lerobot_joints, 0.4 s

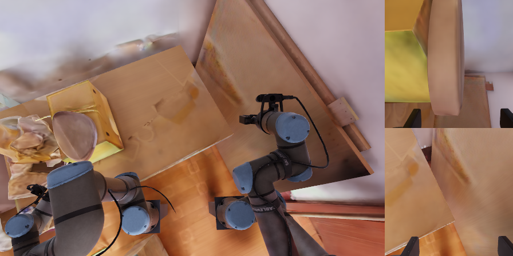R joints -73 -55 -112 -78 83 16, 377 -285 476, 46 -1 -89, 0 -100 0, 88. L joints 19 -95 -123 -128 44 84, 249 507 273, 91 -40 -15, 11 -12 99, 88. Camera 78 -7 1274, 31 -3 -95, -5 -100 2
{"right_j1.pos": -72.7, "right_j2.pos": -55.0, "right_j3.pos": -111.5, "right_j4.pos": -78.2, "right_j5.pos": 82.8, "right_j6.pos": 15.5, "right_grip.pos": 100, "left_j1.pos": 18.7, "left_j2.pos": -95.2, "left_j3.pos": -123.4, "left_j4.pos": -127.8, "left_j5.pos": 44.5, "left_j6.pos": 83.5, "left_grip.pos": 100}

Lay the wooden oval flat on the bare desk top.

{"right_j1.pos": -72.7, "right_j2.pos": -55.0, "right_j3.pos": -111.5, "right_j4.pos": -78.2, "right_j5.pos": 82.8, "right_j6.pos": 15.5, "right_grip.pos": 100, "left_j1.pos": 27.6, "left_j2.pos": -93.5, "left_j3.pos": -136.1, "left_j4.pos": -128.8, "left_j5.pos": 37.7, "left_j6.pos": 88.5, "left_grip.pos": 100}
